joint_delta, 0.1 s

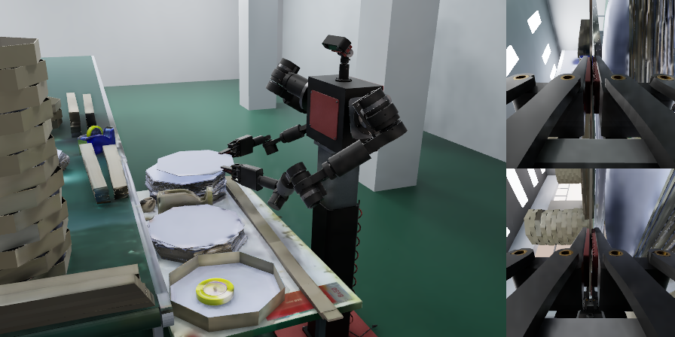R joints -146 104 131 -100 147 75 -28, 320 -480 183, 86 51 0, -1 0 -100, 2. L joints 27 96 16 -62 61 52 -52, 370 -265 184, 46 -89 -1, -1 1 -100, 2. Camera 929 1682 921, -32 -88 -34, -94 34 0

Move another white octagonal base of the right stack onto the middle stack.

R499499499500501500499498 L502503501501500504504498
